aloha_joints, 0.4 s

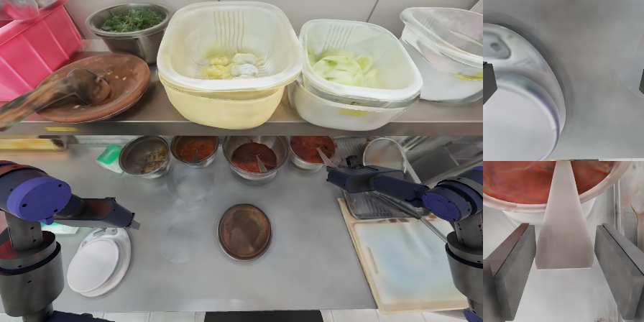R joints 126 -78 -101 -99 5 92 20, 603 -218 144, 67 7 -74, 12 -99 1, 36. L joints 58 81 -91 -108 -13 139 -19, 419 474 122, 0 1 -100, -2 -100 -1, 90. Camera 299 115 665, 54 -1 -84, -1 -100 1
[1.014, 1.420, -1.591, -1.882, -0.224, 2.422, -0.326, 1.00, 2.198, -1.369, -1.768, -1.728, 0.093, 1.598, 0.355, 0.40]

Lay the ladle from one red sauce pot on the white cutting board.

[1.012, 1.416, -1.593, -1.881, -0.225, 2.421, -0.324, 1.00, 2.181, -1.364, -1.770, -1.761, 0.081, 1.571, 0.363, 0.00]
